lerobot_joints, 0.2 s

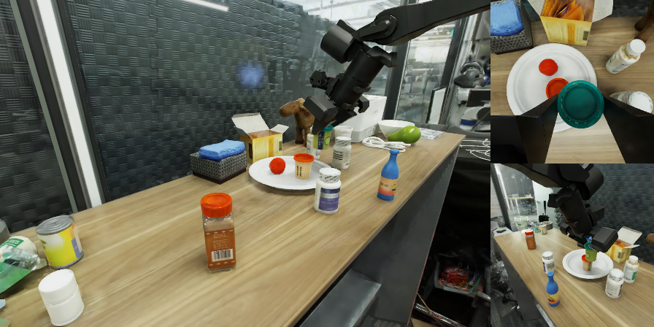R joints 0 121 107 -45 2 3, 531 -3 127, 52 -2 -85, -6 -100 -1, 47. Camera 214 554 277, 68 -64 -36, -69 -72 -2
{"j1.pos": 0.2, "j2.pos": 120.7, "j3.pos": 106.7, "j4.pos": -44.6, "j5.pos": 1.6, "j6.pos": 3.1, "grip.pos": 54}

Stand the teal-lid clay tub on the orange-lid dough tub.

{"j1.pos": 2.1, "j2.pos": 124.1, "j3.pos": 114.3, "j4.pos": -48.3, "j5.pos": 0.1, "j6.pos": -0.3, "grip.pos": 47}
